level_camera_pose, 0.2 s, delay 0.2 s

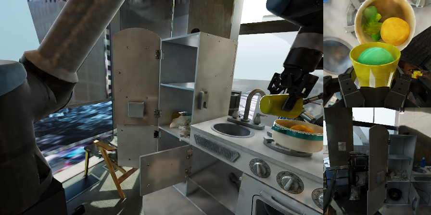R 354 89 465, -27 96 1, -5 -1 -100, 66. Camera 235, 1 24 97, 100 -4 0
R589522366473596501495499400066

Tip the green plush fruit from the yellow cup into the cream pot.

R591521366455589502495500400026
